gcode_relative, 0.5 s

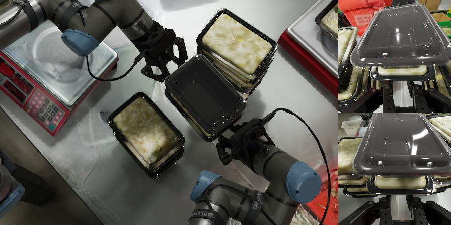R 559 -86 245, 4 70 -71, 100 -6 0, 33. L 572 98 247, 7 -74 -66, -100 -2 -8, 33. Camera 263 -194 1519, 17 18 -97, 73 -68 0

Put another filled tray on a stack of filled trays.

T1 G91 G1 X-70.4 Y24.8 Z59.1 A0.3 B0.1 C1.3 S32.9
T2 G91 G1 X-74.5 Y25.5 Z60.1 A0.1 B-0.1 C1.6 S33.2
